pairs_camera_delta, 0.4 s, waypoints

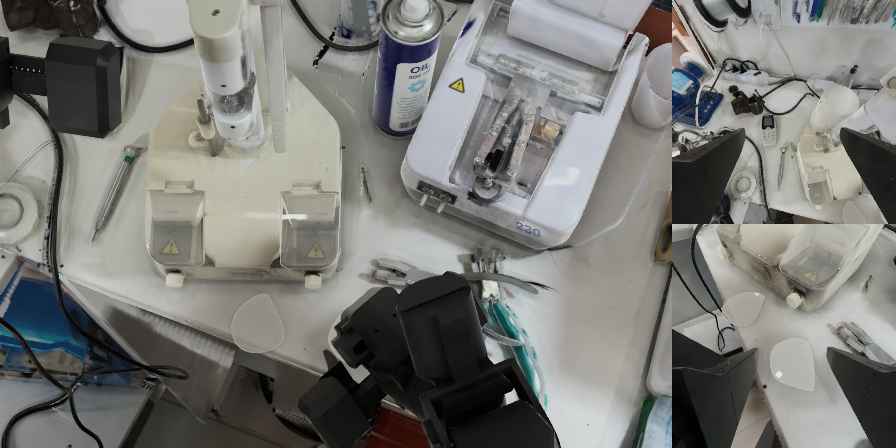R 22 108 805, -45 -20 87, 75 -61 25, 63. L -227 -133 621, 14 -47 87, 99 15 -8, 86. Camera 823, 0 -37 -93

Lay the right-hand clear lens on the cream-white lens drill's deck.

R: position x=+0 y=+9 z=+22 rotation rx=+0.0 ry=+0.0 rz=-0.2 grip=+1
